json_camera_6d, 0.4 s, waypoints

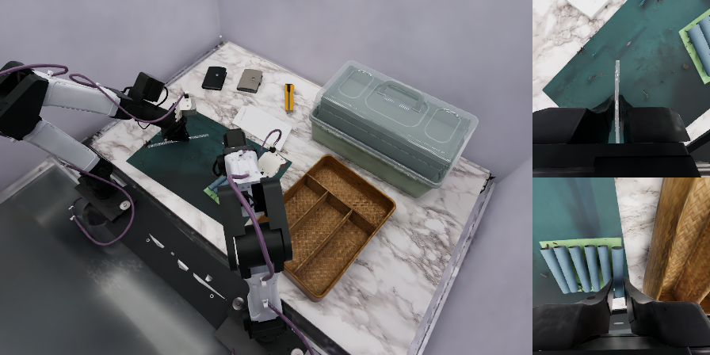R -46 62 885, 24 29 93, 72 58 -37, 17. L -262 -138 1008, 69 22 69, 23 83 -50, 6. Camera 831, 0 -52 -85
{"right": {"position": [-0.046, 0.062, 0.885], "rotation": [0.649, -0.757, 0.073, 0.723, 0.584, -0.370], "gripper": 0.017}, "left": {"position": [-0.262, -0.138, 1.008], "rotation": [0.684, -0.504, -0.527, 0.229, 0.835, -0.501], "gripper": 0.006}}

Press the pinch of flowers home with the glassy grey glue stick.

{"right": {"position": [-0.051, 0.067, 0.897], "rotation": [0.651, -0.755, 0.079, 0.722, 0.583, -0.373], "gripper": 0.010}, "left": {"position": [-0.267, -0.124, 1.018], "rotation": [0.698, -0.508, -0.505, 0.228, 0.826, -0.515], "gripper": 0.000}}
